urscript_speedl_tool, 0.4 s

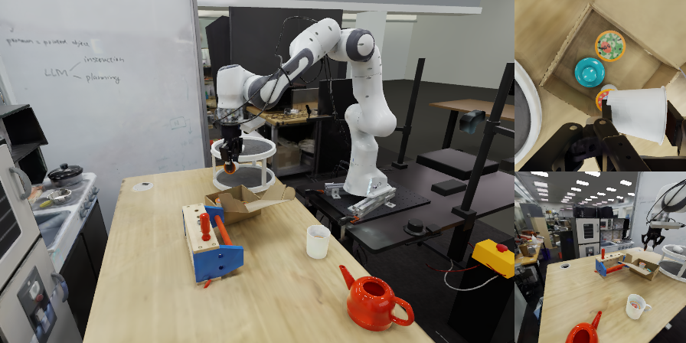R -91 400 988, 0 100 -2, -39 -2 -92, 47. Camera 610, 0 39 92, 100 0 0

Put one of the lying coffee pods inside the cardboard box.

speedl(in_tool([0.005, 0.000, 0.039, 0.01, 0.01, -0.10]), a=5)
rq_move(235)
